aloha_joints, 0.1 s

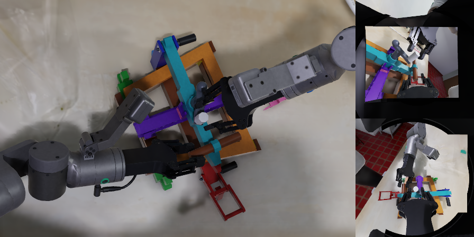R joints 87 40 -96 -95 45 12 57, 351 26 185, -23 67 -71, 90 42 9, 33. L joints -70 70 114 -117 -97 -1 -28, 292 36 122, 18 -95 -25, -66 -30 68, 35. Camera 178 198 848, 24 -18 -96, 1 -98 18
[-1.215, 1.230, 1.990, -2.036, -1.686, -0.014, -0.496, 0.49, 1.520, 0.693, -1.680, -1.665, 0.793, 0.217, 1.002, 0.46]

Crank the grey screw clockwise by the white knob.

[-1.210, 1.209, 1.988, -2.030, -1.690, -0.025, -0.480, 0.50, 1.509, 0.685, -1.684, -1.662, 0.787, 0.212, 0.989, 0.48]
